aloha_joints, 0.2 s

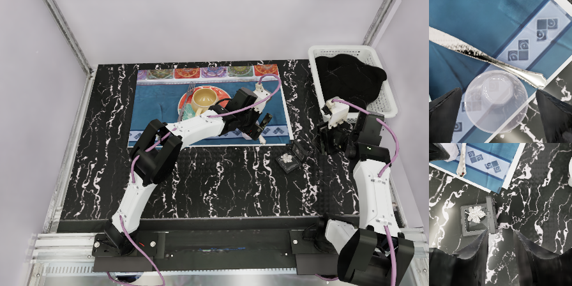R joints -16 57 43 -31 -32 -27, 278 -303 172, 73 35 -59, 43 -90 -1, 26. L joints -46 129 99 -14 0 0, 404 -109 72, 51 -51 -69, -71 -70 0, 83. Camera -196 4 982, 50 2 -87, -1 -100 -3
[-0.795, 2.258, 1.731, -0.244, -0.004, -0.008, 0.99, -0.276, 0.998, 0.753, -0.534, -0.566, -0.469, 0.31]

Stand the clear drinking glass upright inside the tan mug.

[-0.797, 2.248, 1.726, -0.236, -0.013, -0.018, 1.00, -0.276, 0.998, 0.753, -0.534, -0.566, -0.469, 0.31]
